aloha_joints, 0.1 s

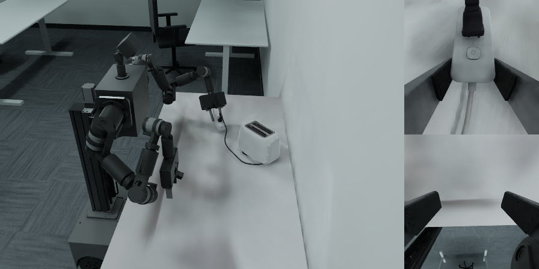R joints 158 -58 56 114 86 -136 -109, 296 -418 191, 2 0 -100, -2 -100 0, 86. L joints -102 -66 88 -105 -58 94 50, 437 390 46, 28 -57 -77, -90 -45 0, 49. Camera 543 -1561 1262, -8 82 -56, 99 10 0
[-1.786, -1.160, 1.533, -1.839, -1.020, 1.632, 0.867, 0.57, 2.760, -1.009, 0.974, 1.989, 1.508, -2.378, -1.901, 1.00]

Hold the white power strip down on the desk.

[-1.786, -1.160, 1.533, -1.839, -1.020, 1.632, 0.867, 0.46, 2.760, -1.009, 0.974, 1.989, 1.508, -2.378, -1.901, 1.00]
